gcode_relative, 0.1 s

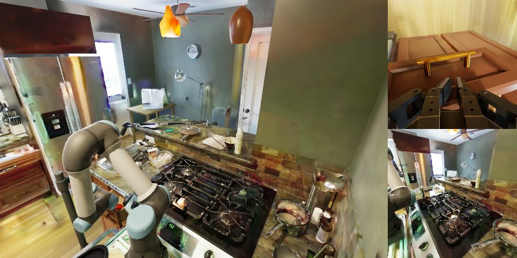R 72 505 138, 30 34 -89, 0 93 36, 11. Camera -321 -493 1070, 75 53 -39, 57 -82 0

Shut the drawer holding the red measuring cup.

G91 G1 X16.8 Y-2.0 Z-0.6 A-0.3 B-2.8 C-0.9 S5.8
